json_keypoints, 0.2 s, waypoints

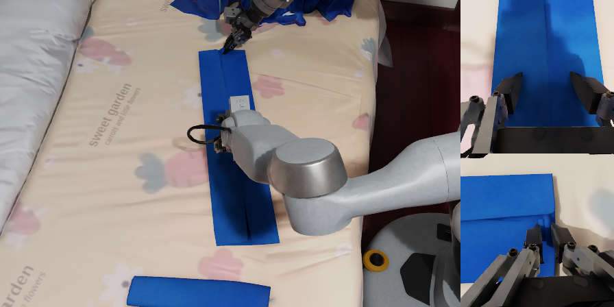R 735 -392 16, 52 25 -82, 45 -90 1, 15. L 569 -29 16, 27 -52 -81, -89 -45 -1, 63. Camera 275 777 1005, 23 -60 -76, -93 -36 0
{"right": {"points": [672.9, -421.9, 113.8, 727.6, -376.3, 15.7, 743.1, -407.5, 16.0]}, "left": {"points": [536.7, 33.0, 113.1, 531.5, -47.7, 15.2, 605.8, -10.7, 15.9]}}

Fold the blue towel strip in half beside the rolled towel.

{"right": {"points": [669.5, -412.7, 145.2, 730.8, -378.1, 47.6, 739.9, -395.9, 49.0]}, "left": {"points": [536.7, 32.9, 113.2, 531.5, -47.8, 15.2, 605.8, -10.6, 15.9]}}
